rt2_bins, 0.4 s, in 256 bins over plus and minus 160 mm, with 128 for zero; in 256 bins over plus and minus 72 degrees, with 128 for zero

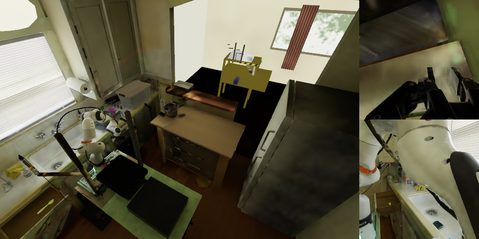R 297 -446 51, 58 -13 -81, 31 95 7, 28. Camera -1320 489 1755, 39 -66 -64, -86 -51 0

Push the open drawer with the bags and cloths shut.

0 87 136 147 134 144 122 174
